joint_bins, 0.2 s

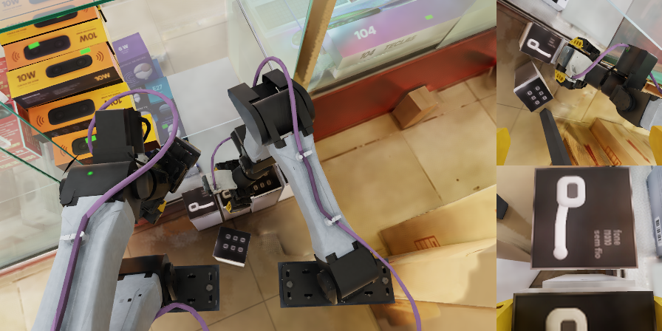R joints 25 160 64 11 -35 -83, 248 55 230, -18 55 -82, 95 32 0, 81. L joints 4 55 30 -46 14 -50, 193 133 545, 33 -22 -92, 71 -58 39, 93. Camera 2 16 1156, 33 -3 -94, -4 -100 2

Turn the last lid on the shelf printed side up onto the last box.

128 131 130 129 128 128 169 128 128 128 128 128 128 255
